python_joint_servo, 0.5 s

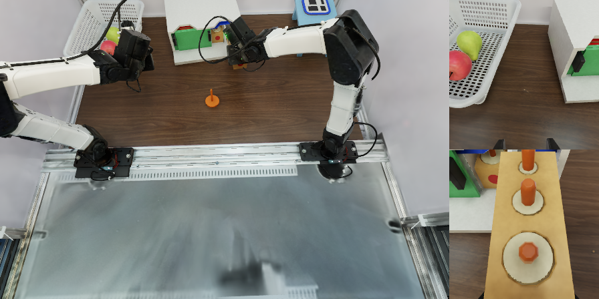R joints 48 109 74 -17 26 31, 379 -94 103, 70 11 -71, 15 -99 -1, 52. L joints -44 73 44 -15 -43 -32, 317 255 171, 85 12 -51, 13 -99 -2, 30. Camera -291 -23 746, 39 -1 -92, -3 -100 0
right.servo_j([0.833, 1.906, 1.299, -0.295, 0.448, 0.535])
right.gripper.move(0.052)
left.servo_j([-0.774, 1.277, 0.768, -0.258, -0.754, -0.559])
left.gripper.move(0.030)

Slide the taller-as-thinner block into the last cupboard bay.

right.servo_j([0.826, 1.960, 1.265, -0.226, 0.433, 0.530])
right.gripper.move(0.011)
